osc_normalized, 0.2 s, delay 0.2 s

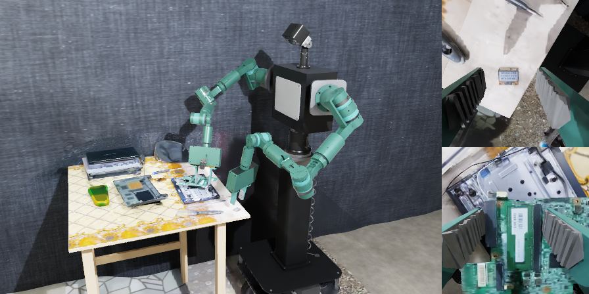R 476 23 61, 21 28 -94, 84 -54 2, 58. L 384 233 51, 10 -20 -97, -88 -48 1, 52. Camera 991 1676 867, -32 -88 -34, -94 34 0

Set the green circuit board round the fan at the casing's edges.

[0.028, -0.058, -0.009, 0.001, -0.005, -0.217, 0.00, 0.000, 0.000, 0.000, 0.000, 0.000, 0.000, -0.25]
